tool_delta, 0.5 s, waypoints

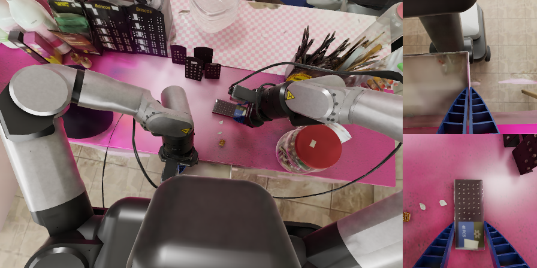R 127 696 227, -43 89 16, 30 -2 95, 47. L -78 741 35, -8 88 -47, -99 0 15, 3. Camera 718, 0 98 21, 100 0 0

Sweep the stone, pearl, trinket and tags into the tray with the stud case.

R498477504501500500490 L500493500500501500497
